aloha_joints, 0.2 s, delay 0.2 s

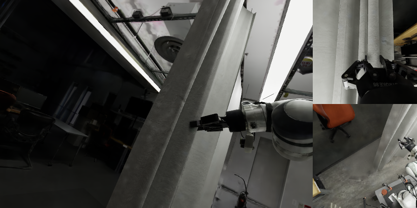R joints 16 -48 -28 -155 -1 173 -21, 501 -88 559, 89 11 -44, -12 99 -1, 49. Camera 247 456 462, 64 -74 20, -74 -54 39
[0.279, -0.832, -0.481, -2.705, -0.020, 3.021, -0.374, 0.56]

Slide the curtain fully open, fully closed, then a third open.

[0.133, -0.857, -0.007, -2.812, 0.032, 3.093, -0.026, 0.10]
